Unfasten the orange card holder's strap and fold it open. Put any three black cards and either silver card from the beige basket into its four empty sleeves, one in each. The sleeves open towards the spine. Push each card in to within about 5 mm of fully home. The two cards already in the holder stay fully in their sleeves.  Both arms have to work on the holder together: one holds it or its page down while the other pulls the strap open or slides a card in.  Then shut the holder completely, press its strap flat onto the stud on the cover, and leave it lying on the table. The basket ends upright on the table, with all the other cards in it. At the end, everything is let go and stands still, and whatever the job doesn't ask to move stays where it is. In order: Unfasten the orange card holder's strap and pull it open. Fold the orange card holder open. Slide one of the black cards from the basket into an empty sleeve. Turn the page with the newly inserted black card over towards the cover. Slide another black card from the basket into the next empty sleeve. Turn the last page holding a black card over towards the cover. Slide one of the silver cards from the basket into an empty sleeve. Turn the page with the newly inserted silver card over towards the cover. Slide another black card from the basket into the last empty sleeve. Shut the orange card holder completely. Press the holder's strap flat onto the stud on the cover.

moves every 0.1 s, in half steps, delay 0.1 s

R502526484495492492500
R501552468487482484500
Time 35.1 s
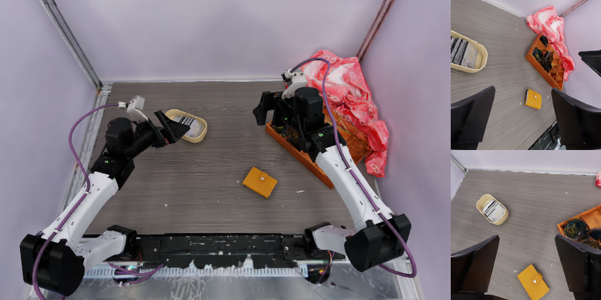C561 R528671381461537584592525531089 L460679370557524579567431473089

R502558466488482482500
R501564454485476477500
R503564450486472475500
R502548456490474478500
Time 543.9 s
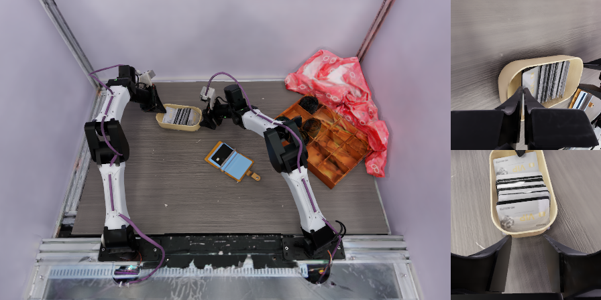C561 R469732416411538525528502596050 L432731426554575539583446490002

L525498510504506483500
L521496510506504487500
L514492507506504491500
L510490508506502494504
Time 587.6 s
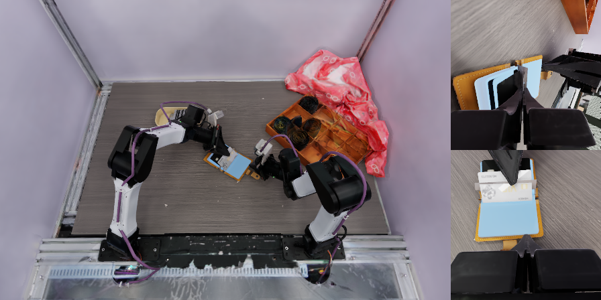C561 R517738365426536556560500580000 L499735375584554502552420470001

R502508496 L518508491498500497500
R501508497 L518508491
R501508497 L518508491497502495500
R502508496 L521508489496504493500
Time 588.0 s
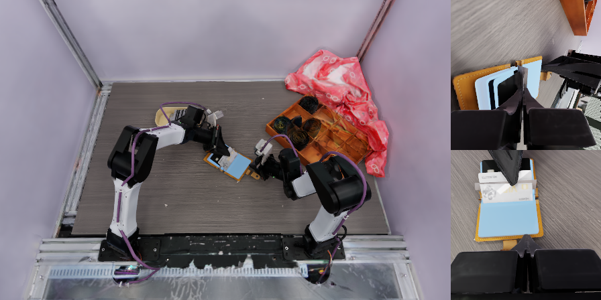C561 R517738365426536556560500580000 L499735375584554503552420471001

R502508496 L522508486495504492500
R501508497 L520508487496504493500
R501508497 L520508487496506493500
R502508496 L519508485497506495500
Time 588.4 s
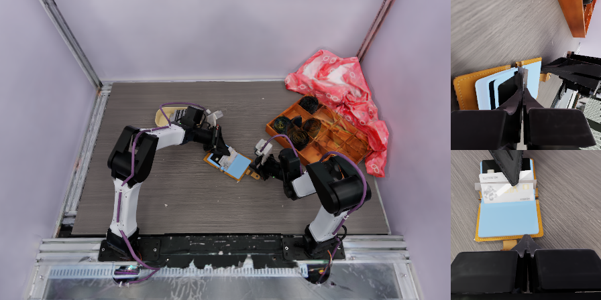C561 R517738365426536556560500580000 L500735375585553504552419473001

R502508496 L519508485497506495500
R501508497 L519508485497506495500
R502508496 L519508485497508495500
R501508497 L519508485497508495500
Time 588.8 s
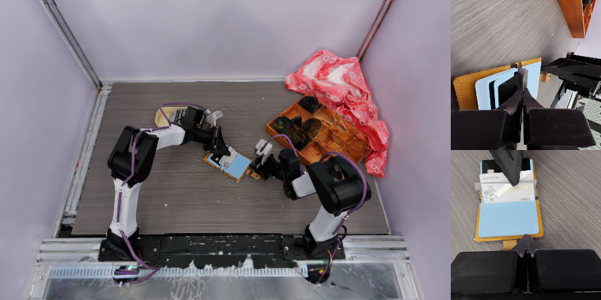C561 R517738365426536556560500580000 L500735375585553504552419473001

R501508497 L516508485497508495500
R501508497 L516508485497508495500
R502508496 L516508485497508495500
R502508496 L516508485497508495500
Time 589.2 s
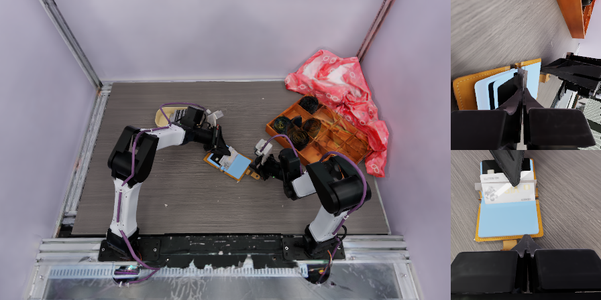C561 R517738365426536556560500580000 L500735375585552504551419473001

R501508497 L515508486497508495500
R502508496 L514508484497508495500
R502508496 L514508484497508495500
R502508496 L514508484497508495500
R502508496 L514508484495508496500
R502508496 L514508484495508496500
R502508496 L514508484497508495500
R502508496 L510508486496508498500
R502508496 L506506487496508498500
R501508497 L502506489497508499500
R502508496 L501506490497508499500
R502508496 L502506492497508499500
R502508496 L502506492497508499500
R502508496 L502506492497508499500
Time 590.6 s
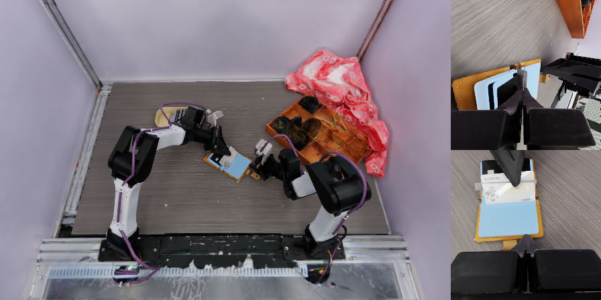C561 R517738365426536556560500580000 L500735375585552504551419472001

R502508496 L501506490497506499500
R502508496 L501506490497506499500
R502508496 L501506490497506499500
R502508496 L502506492
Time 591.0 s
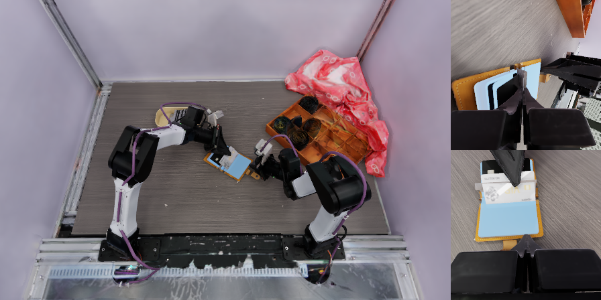C561 R517738365426536556560500580000 L500735375585552504551419471001

R502508496 L502506492
R502508496 L500506493
R502508496 L500506493
R502508496 L500506493
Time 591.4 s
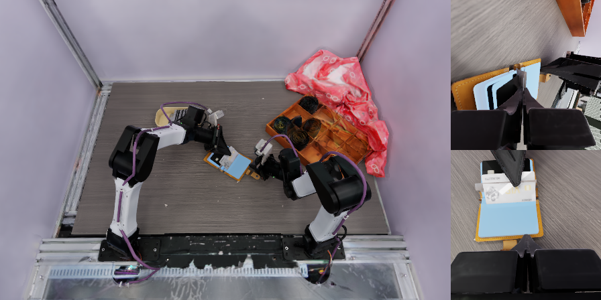C561 R517738365426536556560500580000 L500735375585552503550419470001

R502508496 L500506493
R502508496 L500506493
R502508496 L500506493
R502508496 L500500493500502504500
R502508496 L498494494504502509500
R502508496 L498492494507502515500
R502508496 L498488494509500518500
R502508496 L497490492510500520500
R502508496 L496490493511498521500
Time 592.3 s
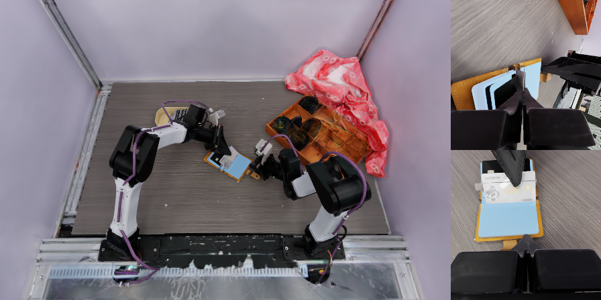C561 R517738365426536556560500580000 L501734375583555503553422467000

R501508497 L496492493508498516500
R502508496 L494492494506496513500
R502508496 L494494494504496509500
R502508496 L495494496503496508500
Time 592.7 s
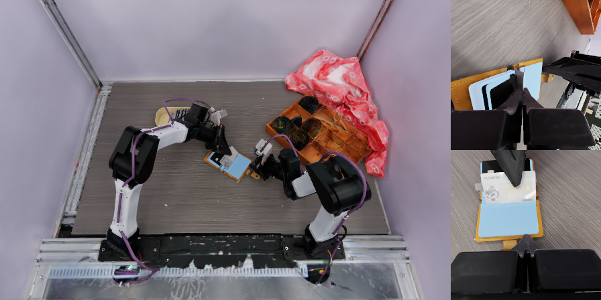C561 R517738365426536556560500580000 L501734375581558504556425465000

R502508496 L495494496503496508500
R502508496 L494494494503496508500
R501508497 L495494496503496508500
R502508496 L494494494503496508500
R502508496 L494494494503496508500
R502508496 L495494496503496508500
R502508496 L494494494503496508500
R502508496 L494494494503496508500
R502508496 L495494496503496508500
R502508496 L493494493503498508500
R502508496 L492494491503496508500
R502508496 L491494489503496508500
R502508496 L490494488503496508500
R502508496 L490496488503498508500
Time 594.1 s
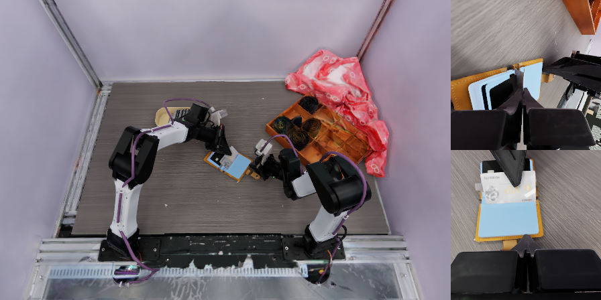C561 R517738365426536556560500580000 L501734375581559505556425465000

R502508496 L490496488502498506500
R502508496 L491496489502498506500
R502508496 L491496489502498506500
R501508497 L491496489502498506500
R502508496 L491496489500498504500
R502508496 L490496488499498506500
R502508496 L491496489500498507500
R502508496 L491496489499498506500
R502508496 L491496489500498504500
R502508496 L491496489499498506500
R502508496 L490496488499498506500
R502508496 L491496489500498504500
R502508496 L492490491499498506500
R502508496 L494484494499498506500
R502508496 L494476494499498506500
R502508496 L494468494500498504500
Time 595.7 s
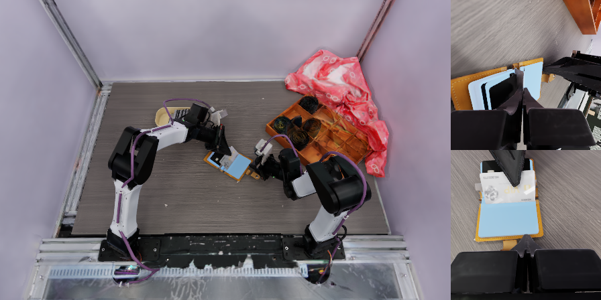C561 R517738365426536556560500580000 L501734375580560505557426464000

R502508496 L496468493
R502508496 L496470493
R502508496 L496470493
R502508496 L496470493
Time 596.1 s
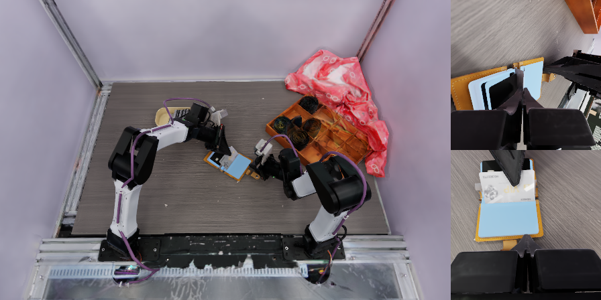C561 R517738365426536556560500580000 L500734375580560505558427464000

R502508496 L496470493
R502508496 L496470493
R502508496 L498472494
R501508497 L502474496
R502508496 L506476498
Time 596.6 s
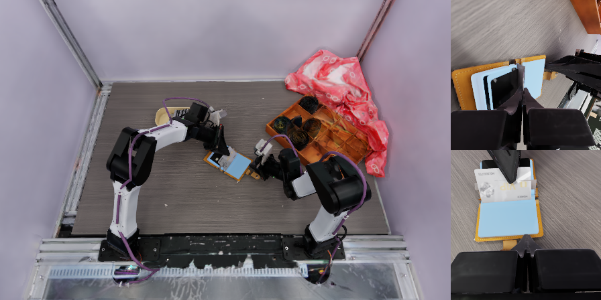C561 R517738365426536556560500580000 L498733374576564506562430466000

R502508496 L509478499500502493500
R502508496 L512480500502502492500
R502508496 L513480501502502492500
R501508497 L511480502502502492500
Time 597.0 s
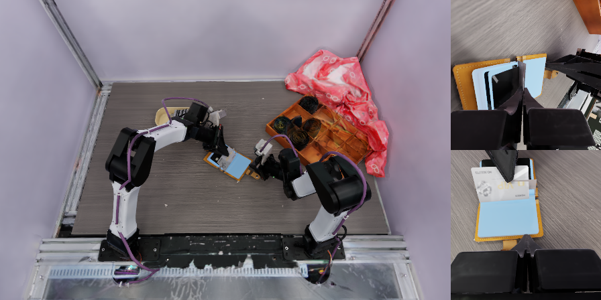C561 R517738365426536556561500580000 L498733374576565506563430467000

R502508496 L511480502502502492500
R502508496 L511482502502502492500
R501508497 L511482502503502493500
R501508497 L509482503503502493500
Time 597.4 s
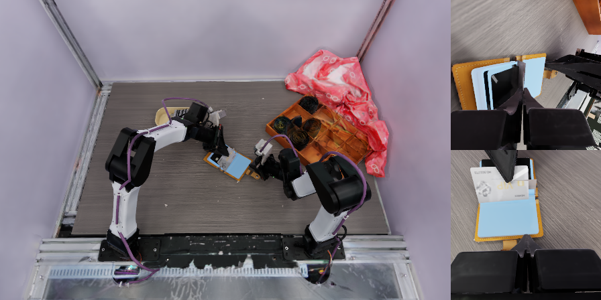C561 R517738365426536556561500580000 L498733374576565506563429468001

R501508497 L508484505505502492500
R502508496 L507486507504502495500
R502508496 L504492507
R502508496 L502496506
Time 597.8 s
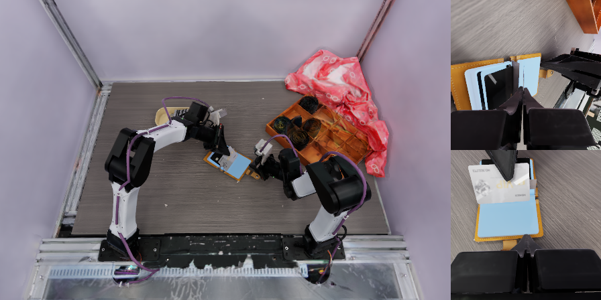C561 R517738365426536556561500580000 L499731373578563505560428466001

R502508496 L502498506
R502508496 L502498506
R501508497 L502498506
R502508496 L502498506
R502508496 L500500504
R502508496
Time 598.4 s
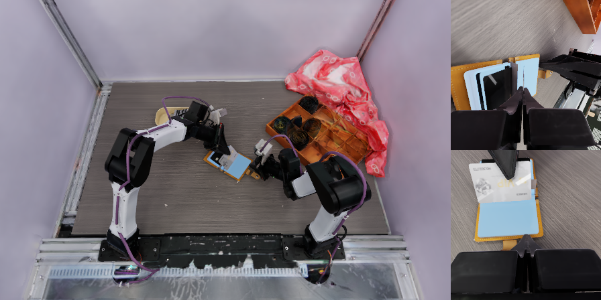C561 R517738365426536556561500580000 L500730374578562506560428466000

R501508497 L498506501
R502508496 L497506499
R502508496 L497506499
R502508496 L500510500
R502508496 L501516502
R502508496 L501516502
R501508497 L503520501
